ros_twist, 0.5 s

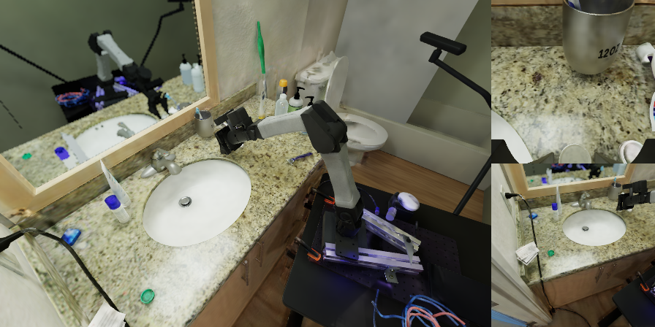R 511 -218 12, 73 -31 -61, -39 -92 0, 48. Camera 224 480 671, 20 -68 -70, -96 -28 0

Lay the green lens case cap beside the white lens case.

twist: {linear: {x: -0.040, y: 0.017, z: 0.078}, angular: {x: 0.00, y: 0.01, z: 0.02}}
gripper: {position: 0.054}
